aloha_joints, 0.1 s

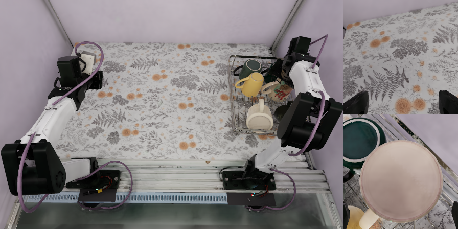R joints -17 93 77 -40 17 22, 381 -482 174, 41 -44 -80, -71 -70 2, 93. L joints 3 67 46 -10 2 12, 375 321 204, 86 2 -52, -7 -99 -15, 63. Camera -186 7 846, 50 -1 -87, 1 -100 1
[0.059, 1.175, 0.811, -0.175, 0.033, 0.201, 0.67, -0.304, 1.628, 1.348, -0.705, 0.293, 0.379, 1.00]

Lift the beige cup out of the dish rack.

[0.056, 1.074, 0.728, -0.027, 0.190, -0.025, 0.66, -0.333, 1.688, 1.292, -0.566, 0.284, 0.325, 1.00]
